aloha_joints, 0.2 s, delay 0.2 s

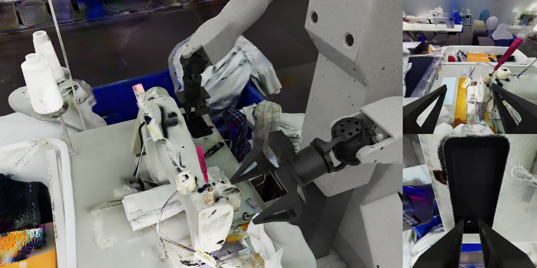R joints 15 -44 22 96 46 -20 64, 331 -351 1, 1 -1 -100, 100 1 1, 29. L joints -32 3 2 -126 5 26 1, 439 233 270, 93 -3 -37, -3 -100 3, 89. Camera 666 594 781, -27 -71 -65, -93 37 0
[-0.553, 0.055, 0.029, -2.196, 0.082, 0.457, 0.023, 0.99, 0.257, -0.771, 0.376, 1.679, 0.804, -0.349, 1.121, 0.32]

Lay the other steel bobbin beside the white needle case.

[-0.553, 0.055, 0.029, -2.196, 0.082, 0.457, 0.023, 0.99, 0.263, -0.775, 0.367, 1.664, 0.799, -0.328, 1.107, 0.31]
